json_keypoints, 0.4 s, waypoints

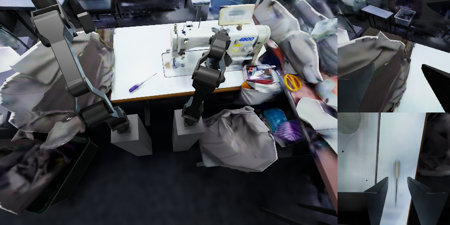R 225 -322 64, 2 -17 -99, -99 -11 0, 34. L 321 290 321, 71 27 -65, 35 -94 0, 85. Camera -237 -32 774, 36 -4 -93, -11 -99 0
{"right": {"points": [222.9, -301.8, 182.8, 251.8, -318.7, 64.4, 198.0, -324.6, 64.5]}, "left": {"points": [236.4, 257.9, 399.3, 339.8, 240.9, 320.6, 302.6, 339.4, 320.9]}}

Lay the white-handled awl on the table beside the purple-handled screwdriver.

{"right": {"points": [223.0, -307.4, 128.0, 251.7, -325.8, 9.8, 198.0, -331.2, 9.9]}, "left": {"points": [236.5, 257.9, 399.4, 339.8, 241.0, 320.5, 302.6, 339.5, 320.9]}}
